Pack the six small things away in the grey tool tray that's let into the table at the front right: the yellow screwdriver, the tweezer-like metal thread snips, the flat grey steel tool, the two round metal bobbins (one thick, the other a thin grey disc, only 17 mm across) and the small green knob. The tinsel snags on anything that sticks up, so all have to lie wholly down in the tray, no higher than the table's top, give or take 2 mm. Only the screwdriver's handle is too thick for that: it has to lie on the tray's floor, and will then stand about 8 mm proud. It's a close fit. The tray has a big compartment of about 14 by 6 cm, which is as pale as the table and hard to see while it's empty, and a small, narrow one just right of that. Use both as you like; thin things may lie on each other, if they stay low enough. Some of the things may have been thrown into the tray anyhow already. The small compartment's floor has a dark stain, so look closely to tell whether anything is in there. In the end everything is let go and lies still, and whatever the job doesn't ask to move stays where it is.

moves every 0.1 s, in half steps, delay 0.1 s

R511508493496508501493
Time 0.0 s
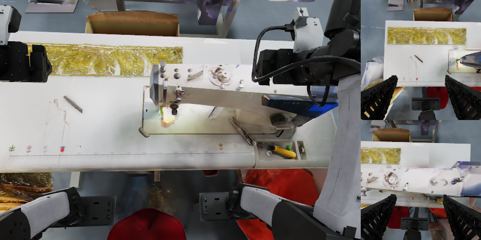C568 R557606324495588547600502506094 L422607318499589546600499505094

R524518484494514500493
R541532471487526500484
R557542459485536502487
R565540451484544503479
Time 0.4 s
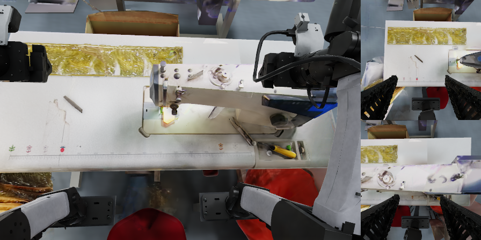C568 R560610322497590543600503500079 L422607318499589546600499505094

R567538445484548503486
R544522459489536503492
R542526459489536503487
R547530456486538504487
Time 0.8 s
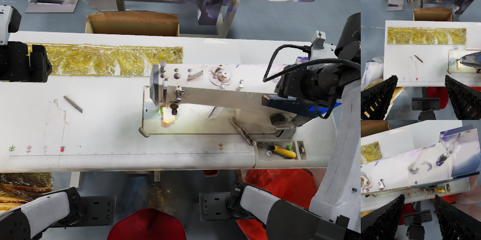C568 R570616317505593536598503479059 L422607318499589546600499505094

R560540448481548507485
R564540449481550509491
R560542454480550511492
R560548456479550514500
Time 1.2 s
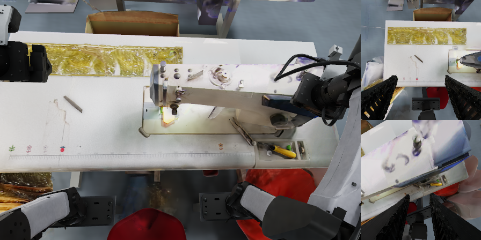C568 R578620312509595529592503461042 L422607318499589546600499505094

R557554459478550516500
R556556461478550518500
R553556464480550519500
R552558466482550517500
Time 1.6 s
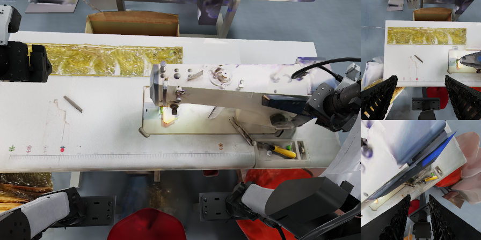C568 R590628306508598517577504436039 L422607318499589546600499505094

R552562468484550518500
R553564472486550519500
R553570479488550519500
R550576482490550520500
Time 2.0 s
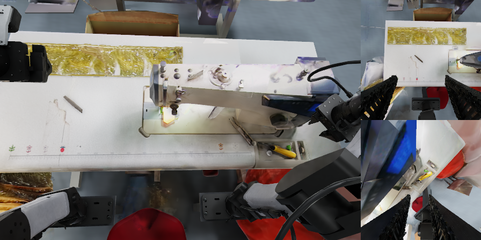C568 R599637301502600507558505419039 L422607318499589546600499505094

R545580485492550519500
R543582488494550519500
R530560492496540513500
R526562498498538514500
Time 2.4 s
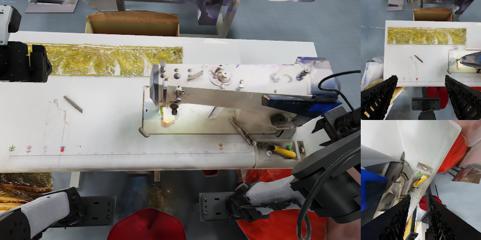C568 R606648299497600502540503408039 L422607318499589546600499505094

R523568499502540515500
R519564500502536515500
R515568498501534517500
R511558504502528513500
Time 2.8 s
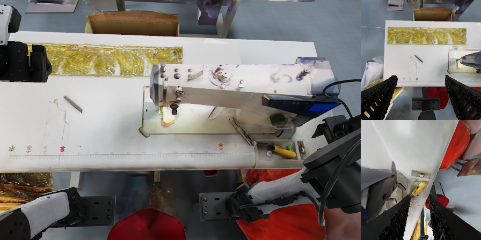C568 R612659298492600501522503402039 L422607318499589546600499505094

R510554503502526513500
R502544501503522511500
R498538499503518511500
R494532498501514511500
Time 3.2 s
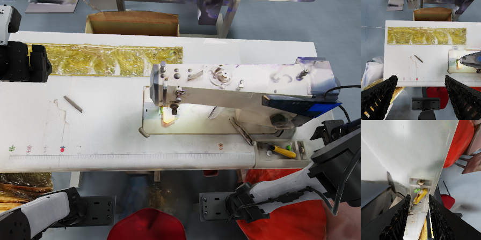C568 R615666298491600502512504401039 L422607318499589546600499505094

R494532498501512511500
R490532497501510511500
R489530496501510511500
R487528496501508511500
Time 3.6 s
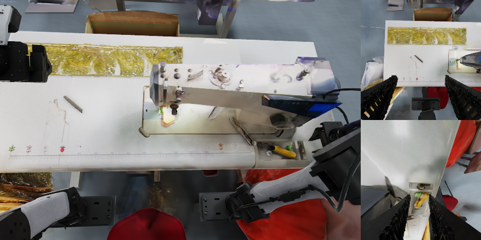C568 R616669298491600503509504400039 L422607318499589546600499505094

R489528496501506511500
R487528496501506511500
R487522496499506510500
R485516495499506510500
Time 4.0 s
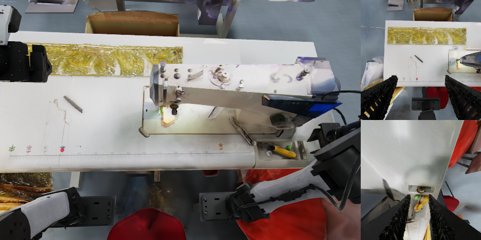C568 R616672299491599504508505400039 L422607318499589546600499505094

R485512495499506510500
R483512495498506512500
R483512495498504512500
R483512495498504512500
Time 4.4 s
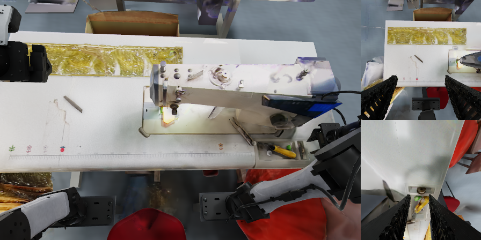C568 R617672299491600504507505400039 L422607318499589546600499505094

R483510493499504510500
R485504493500504508500
R489500495500502506500
R491498495
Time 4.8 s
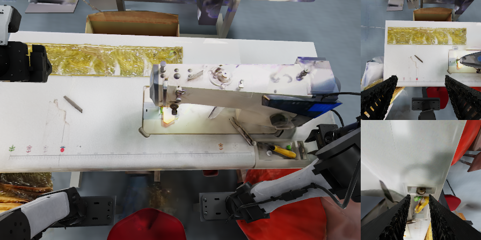C568 R615674299488599504505505400039 L422607318499589546600499505094

R493498496
R493498496
R493498496
R495500496
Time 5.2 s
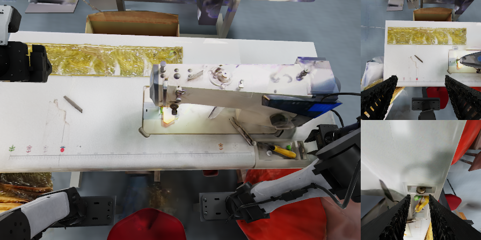C568 R615674298487599505505505400039 L422607318499589546600499505094

hold
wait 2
R500500500499506502500
R500500500499514502500
R500500500499528504500
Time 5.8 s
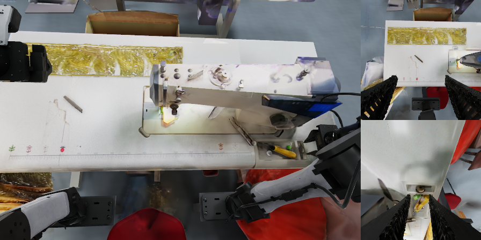C568 R614674298486599504504505400039 L422607318499589546600499505094

R500500500500538506500
R497500501500544506500
R497502501501550509500
R497502503501552509500
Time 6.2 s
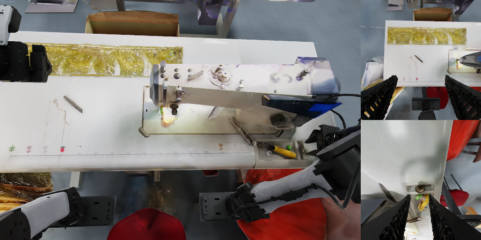C568 R614674298485599506491505401039 L422607318499589546600499505094

R499500504502554507500
R500498506503554505494
R502498507505554506494
R507494511506554502500
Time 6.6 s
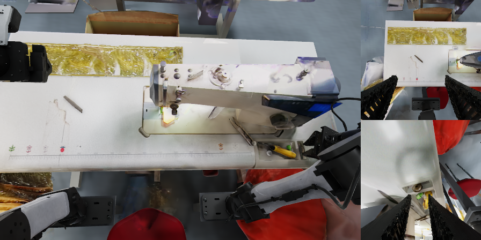C568 R612675297481598509467502406036 L422607318499589546600499505094

R513492512509556499500
R516488515509556497500
R522484517511556493500
R528480519512554489500
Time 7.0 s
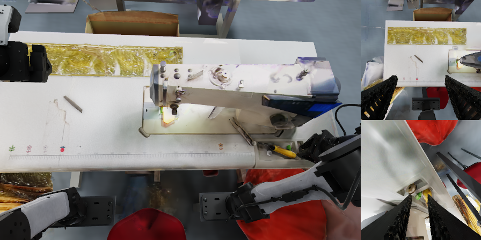C568 R610677296476596513441497419034 L422607318499589546600499505094

R528480519512554489500
R528482519514554490500
R528482519514556490500
R528482519514556490494
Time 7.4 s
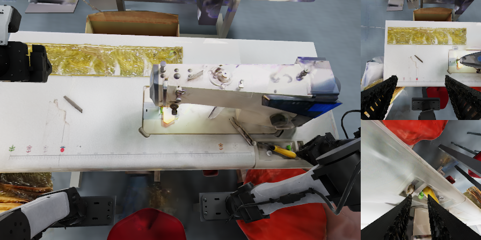C568 R609677296479596520423496437034 L422607318499589546600499505094

R530480520514556488494
R531480520514554488500
R531480520515554486500
R533484521514550488500
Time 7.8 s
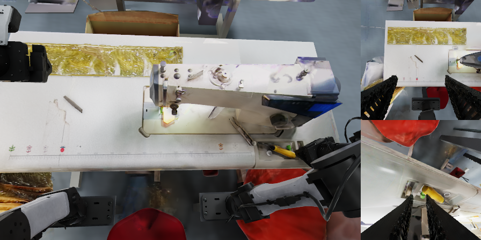C568 R609677296483595525410496456028 L422607318499589546600499505094

R533486521512546487500
R534492519512534489500
R534496519510524488500
R533496516508516488500
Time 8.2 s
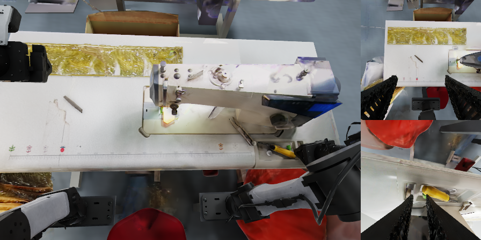C568 R609678296488595530403495477028 L422607318499589546600499505094

R529502513505510489500
R526508510504508489500
R524508510503504490500
R523510507501504490500
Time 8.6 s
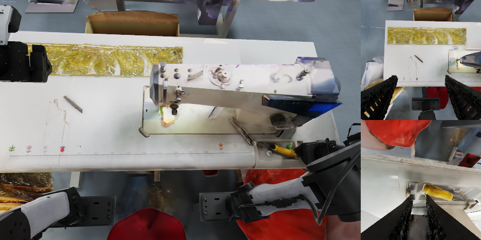C568 R610678298490594532402496482028 L422607318499589546600499505094

R522512505500502492500
R522512505500502492500
R522512505500502492500
R522512505500502492500
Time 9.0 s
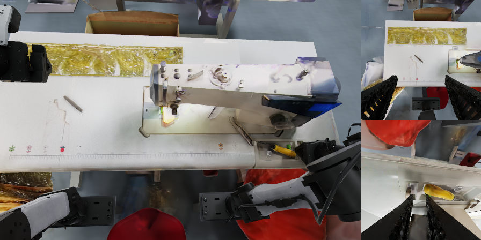C568 R610678298490594533402496482028 L422607318499589546600499505094

R522512505499502491500
R522510503499502491500
R522510503499502491500
R520510502499502491500
R518508502499500491500
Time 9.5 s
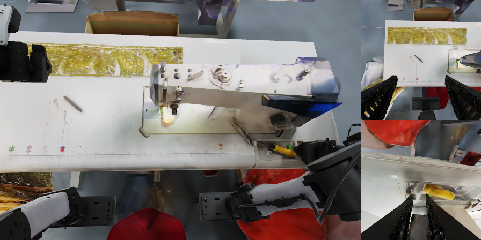C568 R610678298490594534402495483028 L422607318499589546600499505094

R518508502499500491500
R518508502499500491500
R516508501499500491500
R516508501499500491500
R516508501499500491500
R517508499499500491500
R517508499499500491500
R517508499499500491500
R517508499499500491500
R517508499496500492500
R517508499497500491500
R511496499497500489500
R504486501500500487500
R504474501500500485500
R506464500501500484500
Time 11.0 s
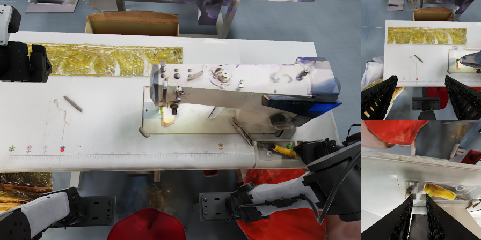C568 R610678299491593535401496484028 L422607318499589546600499505094

R513462500501500484500
R514460502502500486500
R517462505502498488500
R520464508504498489500
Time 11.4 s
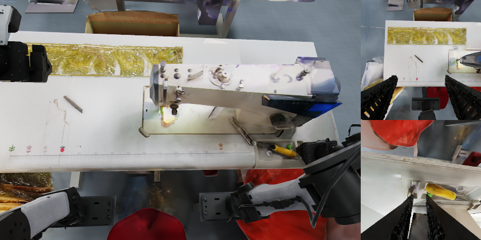C568 R611677298494594534401500484028 L422607318499589546600499505094

R522464509503498490500
R527466513503498490500
R530470511503498490500
R524476510502498492500
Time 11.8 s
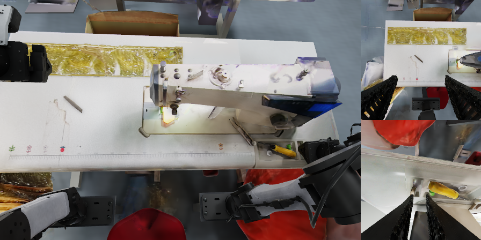C568 R612676298496594534401501484028 L422607318499589546600499505094

R517484505
R517484505502498494500
R519482506502498494500
R519480506502498492500
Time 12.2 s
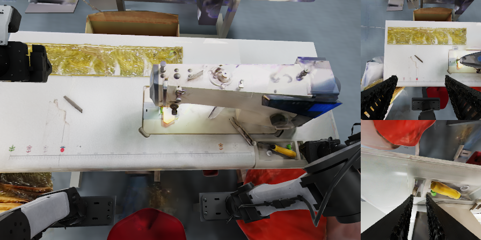C568 R613677299495594534401501484028 L422607318499589546600499505094

R519478506502498492500
R519476508502498492500
R519476508502498492500
R515480505502498492500
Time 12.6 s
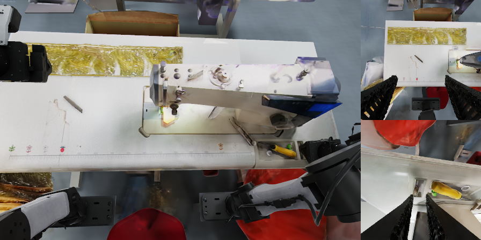C568 R613677299496594534401501484028 L422607318499589546600499505094

R506486502
R500492500
R498492499
R500492500
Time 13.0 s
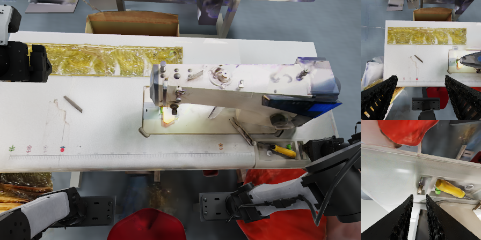C568 R615675300498594535401504484028 L422607318499589546600499505094

R498492499
R498492499
R498494499
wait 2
R496502499
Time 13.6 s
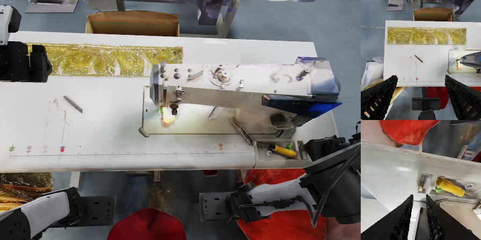C568 R616674300499593536402505483028 L422607318499589546600499505094

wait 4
R499510502499504504500
R497516503499506504500
R497520503498508506500
R496526507498510508500
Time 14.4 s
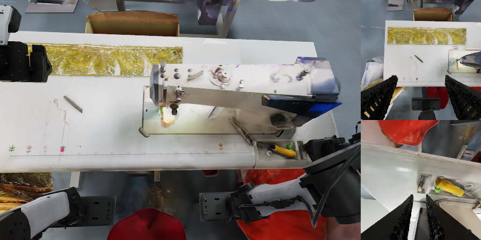C568 R615674300499594535401505484028 L422607318499589546600499505094

R495532509498514508500
R496534507498512508500
R496536505498508508500
R496538507498504506500
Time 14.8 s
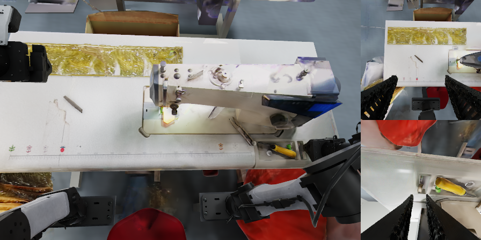C568 R616674299499594535401503489028 L422607318499589546600499505094

R496536507498502506500
R496532507
R496530507
R496528507
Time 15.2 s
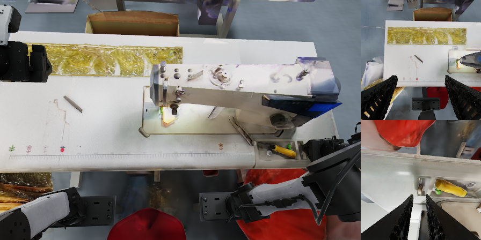C568 R615676299498594534401501490028 L422607318499589546600499505094

R496528507
R496528507
R494524505
R495514503
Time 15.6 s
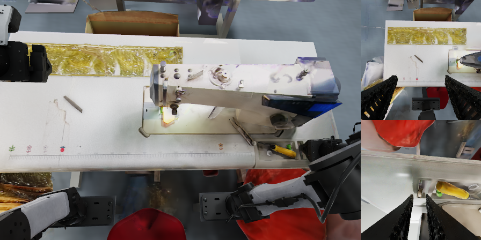C568 R615678300497594534400500490028 L422607318499589546600499505094

R499504502
hold
hold
R498502499500500500472
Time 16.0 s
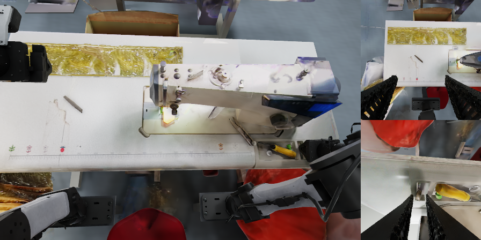C568 R615679300496594534400499491028 L422607318499589546600499505094

R498502499500500500472
R498502499500500500490
R498500499499500502492
R498502499499500502492
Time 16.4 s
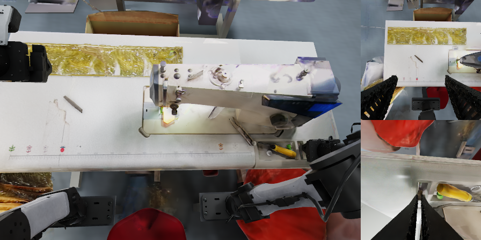C568 R615679300497594534400500491009 L422607318499589546600499505094

R498500499500500500492
R496490499501500498492
R496480501501500496492
R496466501502500492492
R496452501505500489492
R498440499505498489492
R499438497505498491492
R489442495502490494492
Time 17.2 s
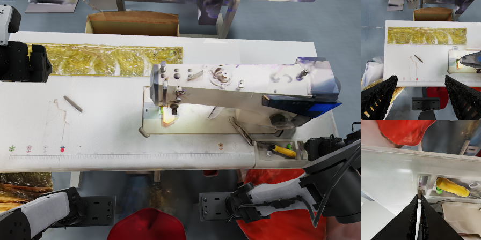C568 R615675301501593536401505490009 L422607318499589546600499505094

R485440493502482494492
R481438494504470489492
R479438493507460483492
R473444494508452481492
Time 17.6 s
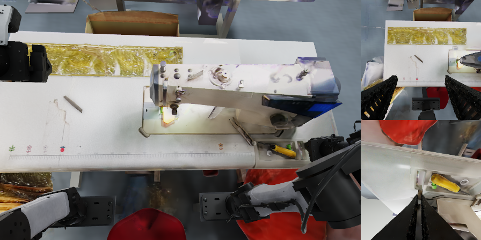C568 R613671300500593536402507483008 L422607318499589546600499505094

R466452494510448482492
R460458494511446485492
R454464494510446486492
R450466493512444489492
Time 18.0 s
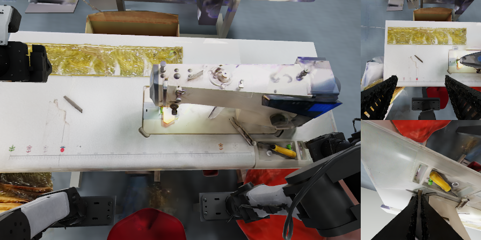C568 R610666299501593538409516462008 L422607318499589546600499505094

R450468493512444487492
R450470493512444487492
R450472491512446487492
R452474491515446486492
